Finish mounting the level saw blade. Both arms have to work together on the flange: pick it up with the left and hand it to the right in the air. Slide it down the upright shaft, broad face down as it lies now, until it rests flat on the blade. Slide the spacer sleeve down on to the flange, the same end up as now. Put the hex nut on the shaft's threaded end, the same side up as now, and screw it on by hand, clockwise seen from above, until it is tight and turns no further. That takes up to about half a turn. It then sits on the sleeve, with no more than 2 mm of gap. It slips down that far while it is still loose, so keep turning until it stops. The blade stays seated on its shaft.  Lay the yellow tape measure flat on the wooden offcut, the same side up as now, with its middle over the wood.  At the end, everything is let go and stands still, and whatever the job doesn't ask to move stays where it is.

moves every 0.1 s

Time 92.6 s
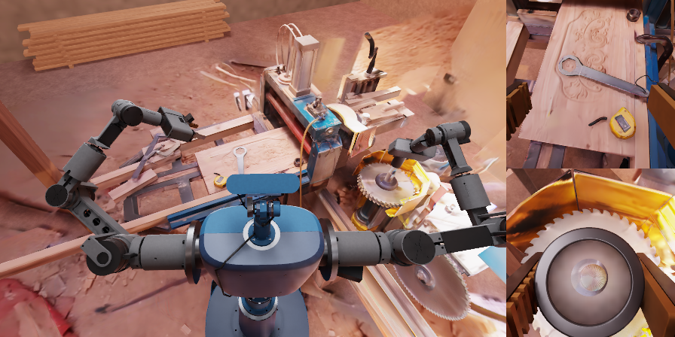C550 R651712446517584551595500469042 L447682450566564538549500413065

hold
hold
R501504499
R502507498
R502509499
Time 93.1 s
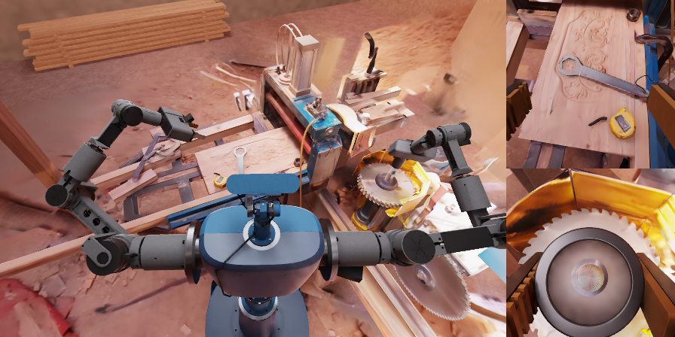C550 R651713446517584551595500468042 L447682450566564538549500413065

R502512499
R501515499
R500517500
R500521500
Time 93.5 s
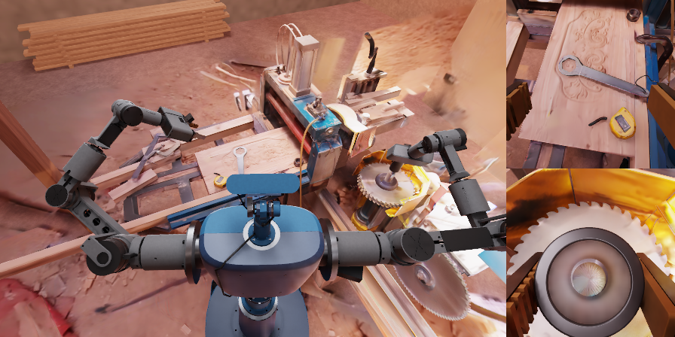C550 R652720446517584551595500469042 L447682450566564538549500413065

R501525500
R501526499
R500526499
R501522500
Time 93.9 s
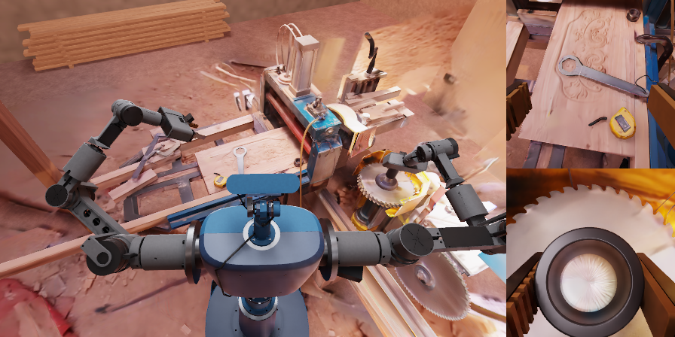C550 R652731446517584551595500469042 L447682450566564538549500413065

R501518500
R500512499
R500508499
R500504500500500500515
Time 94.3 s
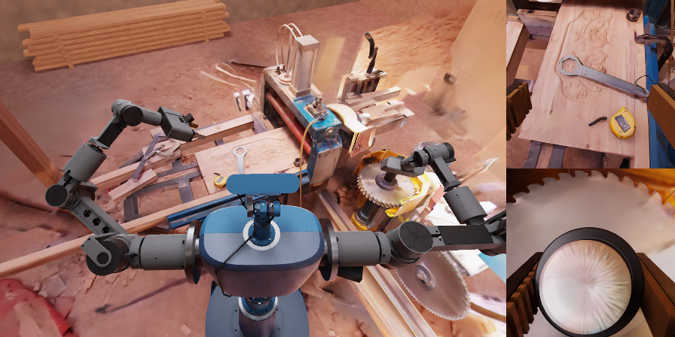C550 R652736446517584551595500469045 L447682450566564538549500413065

R500501500500500500515
R500500500500500500508
hold
hold
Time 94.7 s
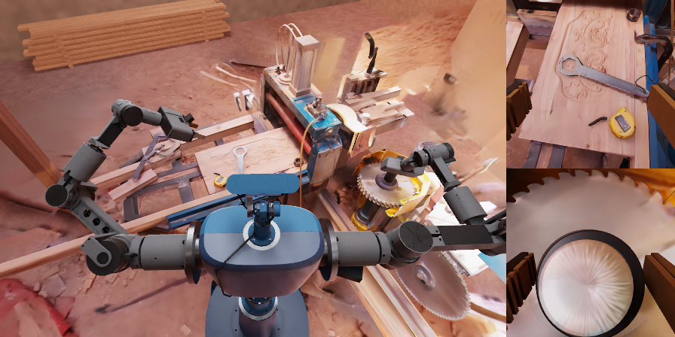C550 R652736446517584551595500469057 L447682450566564538549500413065

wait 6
R497489493
R494479485
R486471477500499499500
R479466472
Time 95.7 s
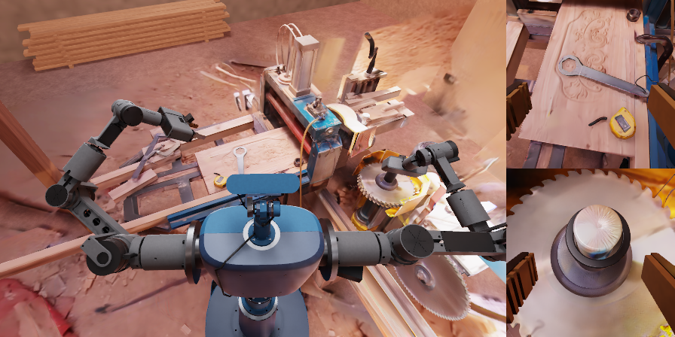C550 R647726438518584551595498470057 L447682450566564538549500413065

R463476476498494496500
R447487480496490494500
R442491481495489493500
R442492482495488493500
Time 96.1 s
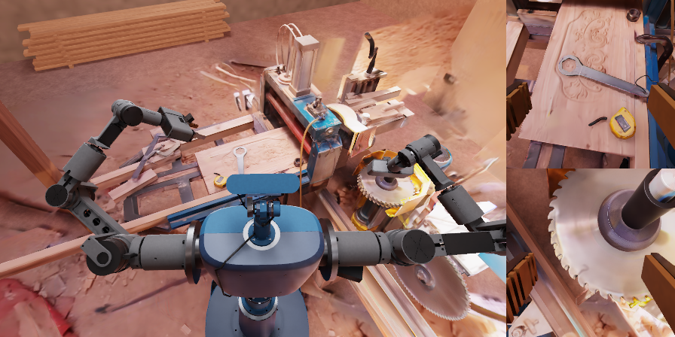C550 R626721428518586548598489482057 L447682450566564538549500413065

R441492482495488493500
R441492481495488492500
R440492482495488492500
R440493483494488492500
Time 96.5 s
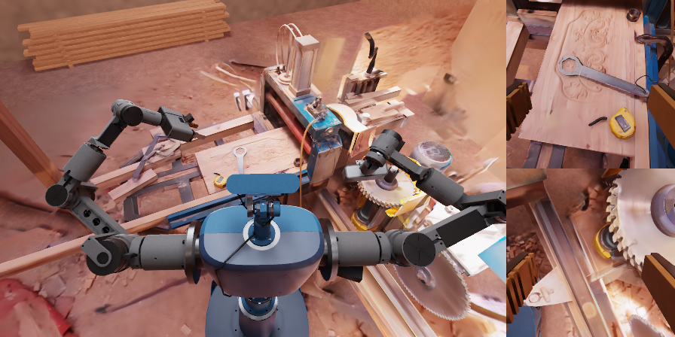C550 R600717420520587544597478500057 L447682450566564538549500413065

R440494485494487492500
R439495488494486492500
R438497493494485491495
R437498496494485490495
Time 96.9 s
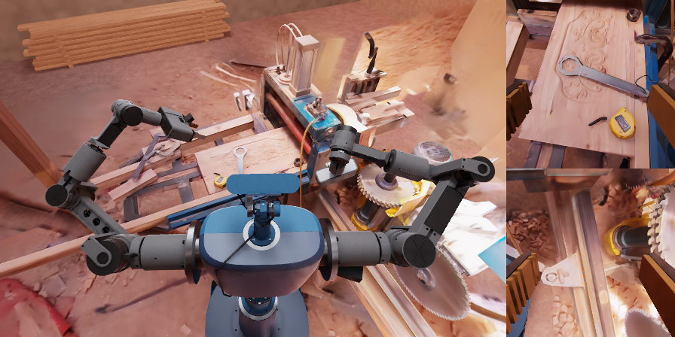C550 R574715416522589541592467522054 L447682450566564538549500413065

R437499500493484490494
R437501504493484490495
R438503509493484489493
R439505513492483489494
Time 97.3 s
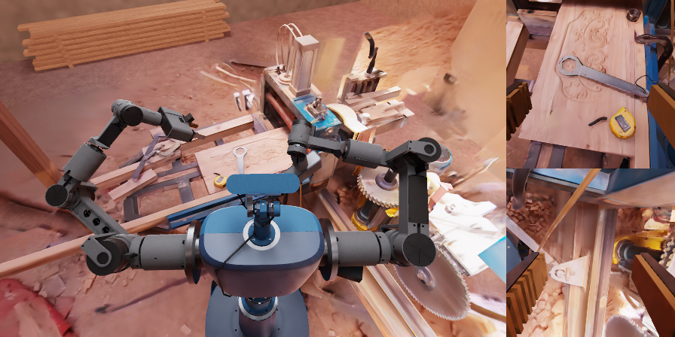C550 R547715420527589537577457548046 L447682450566564538549500413065

R445509521493484490492
R450513527494485491493
R468520536495489493493
R484525544497492496494
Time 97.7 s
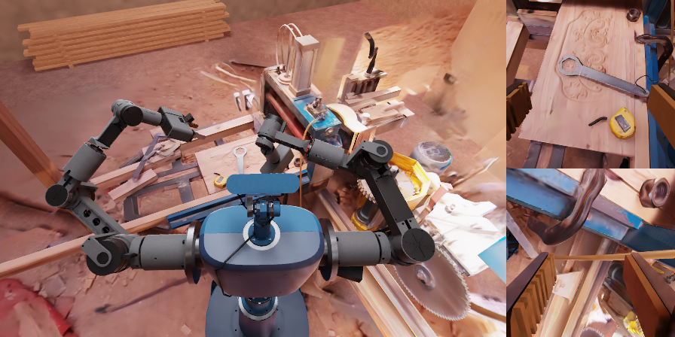C550 R530722434531589535559453566036 L447682450566564538549500413065

R499527547499496499495
R510527546501499500500
R514527545501499500495
R515527545500499501495
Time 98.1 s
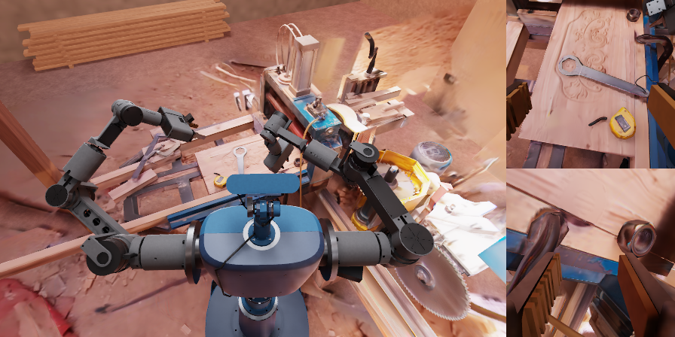C550 R534733455530588536557453568030 L447682450566564538549500413065

R517526536
R519525526499501499500
R517519513498502498500
R512513500498502498500
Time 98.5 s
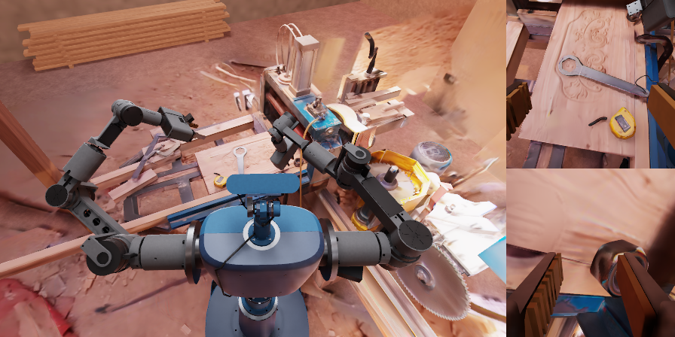C550 R541742464531589534557454568029 L447682450566564538549500413065

R506506498
hold
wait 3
R501500501
R502500501
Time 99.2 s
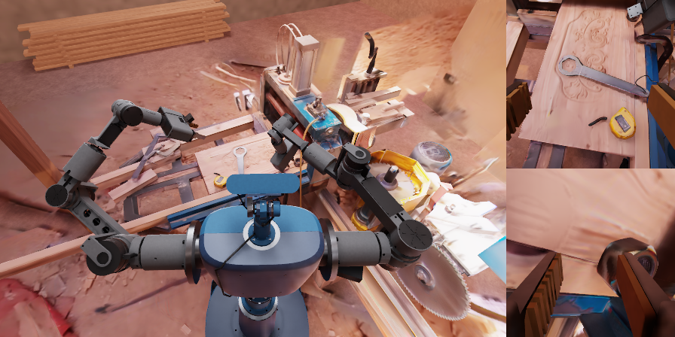C550 R541743464532589534557454568029 L447682450566564538549500413065

R502501500
R503501501
R503500501
R502500501
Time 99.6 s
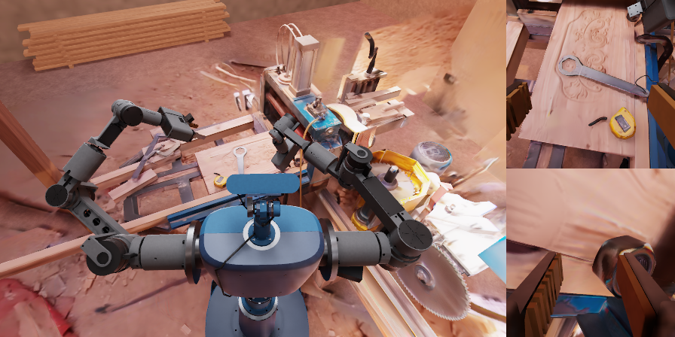C550 R543743464532589534557454568029 L447682450566564538549500413065

R501500500
R502500500500500499500
R503501501
R502501501
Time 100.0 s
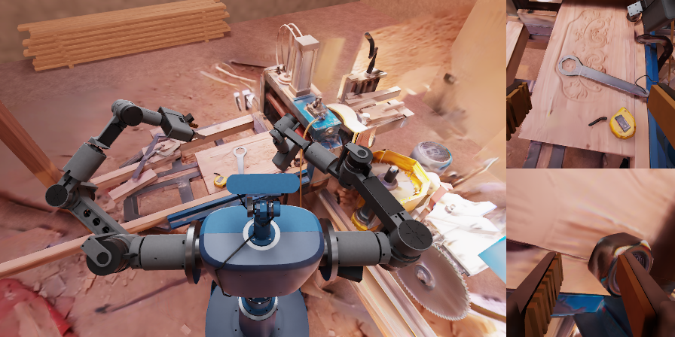C550 R544744465533588534557453568029 L447682450566564538549500413065

R502500500
R502500500
R502500501
R502500501499501500500
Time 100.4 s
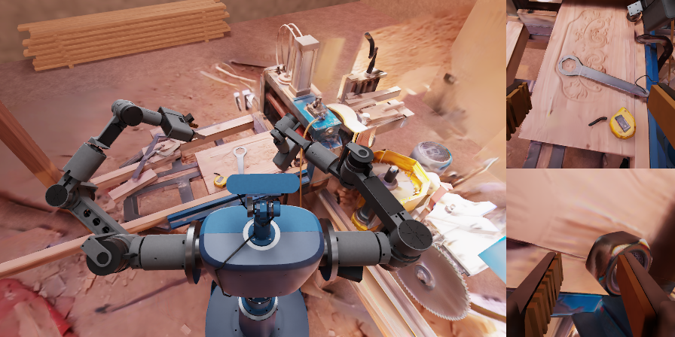C550 R545744465533588533557453568029 L447682450566564538549500413065

R502501501
R501501500
R502500500
R502500501
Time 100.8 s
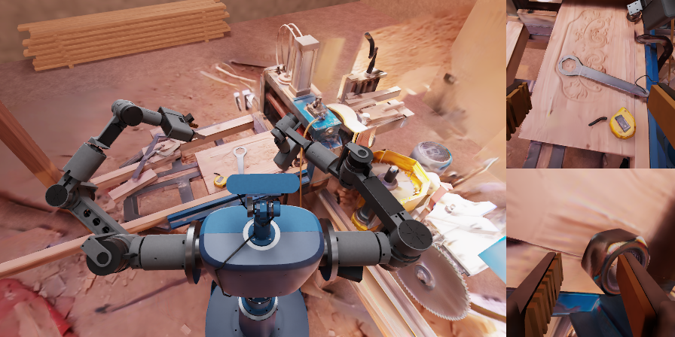C550 R545744465533588533557453568029 L447682450566564538549500413065

R502500501
hold
R502501500500500499500
R502501501
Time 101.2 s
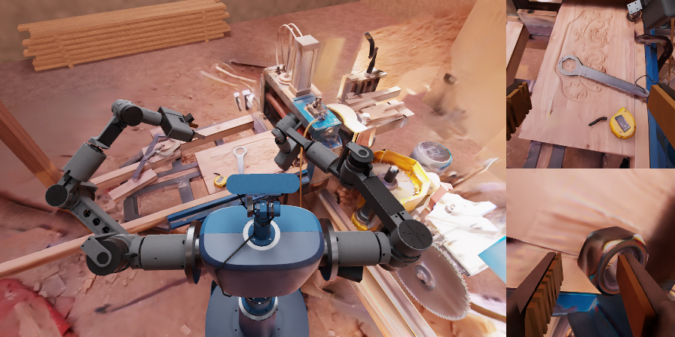C550 R546744465534588533557453568029 L447682450566564538549500413065

R502500501
R502500501
R503500501
R502500500
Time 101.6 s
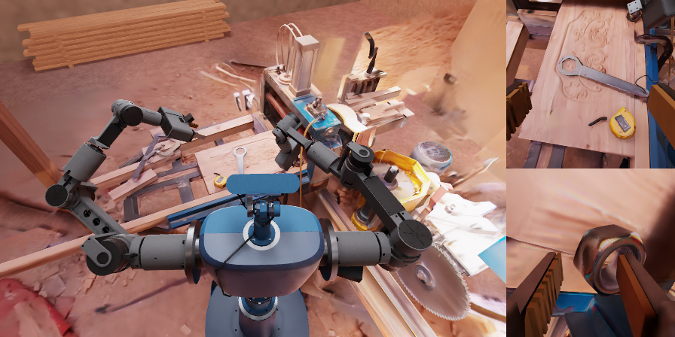C550 R547744466534588533557453568029 L447682450566564538549500413065

R502501500
R502501501499500499500
R502500501
R502500500
